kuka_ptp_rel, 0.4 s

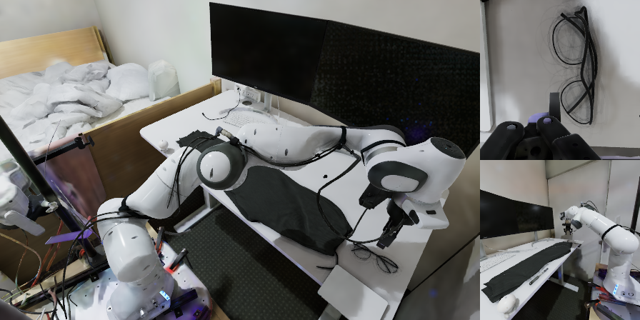R joints -10 54 -62 -59 46 92 29, 550 -504 112, -1 -1 -100, 100 5 -1, 62. Camera -37 -471 773, 53 53 -66, 70 -71 0

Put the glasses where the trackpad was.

PTP_REL {A1 -0.14, A2 3.08, A3 1.55, A4 -3.11, A5 1.73, A6 5.02, A7 -1.71}
GRIP(62.1)
